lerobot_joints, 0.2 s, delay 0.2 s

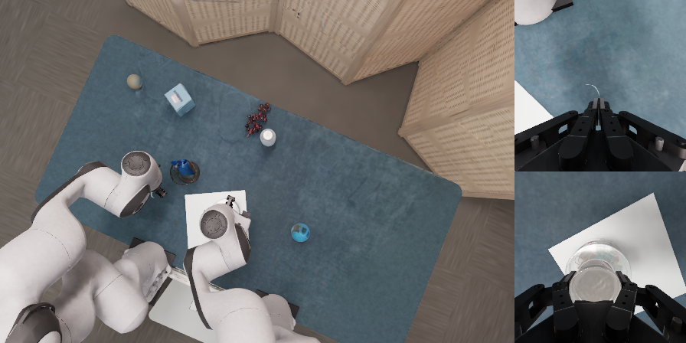R joints 32 0 14 -154 0 154 92, 284 48 87, 0 0 -100, -100 1 0, 54. L joints -20 -14 34 -167 24 140 147, 271 318 80, -24 8 -97, 34 94 0, 1. Camera 412 -11 1200, 5 1 -100, 39 -92 1
{"right_j1.pos": 32.1, "right_j2.pos": 0.2, "right_j3.pos": 14.4, "right_j4.pos": -154.0, "right_j5.pos": 0.0, "right_j6.pos": 154.1, "right_j7.pos": 91.9, "right_grip.pos": 63, "left_j1.pos": -20.4, "left_j2.pos": -13.6, "left_j3.pos": 33.9, "left_j4.pos": -166.7, "left_j5.pos": 24.1, "left_j6.pos": 140.0, "left_j7.pos": 146.5, "left_grip.pos": 2}

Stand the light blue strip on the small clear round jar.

{"right_j1.pos": 32.1, "right_j2.pos": 0.2, "right_j3.pos": 14.5, "right_j4.pos": -154.0, "right_j5.pos": 0.0, "right_j6.pos": 154.1, "right_j7.pos": 91.9, "right_grip.pos": 92, "left_j1.pos": -21.8, "left_j2.pos": -16.4, "left_j3.pos": 32.4, "left_j4.pos": -167.4, "left_j5.pos": 23.7, "left_j6.pos": 137.7, "left_j7.pos": 144.0, "left_grip.pos": 1}
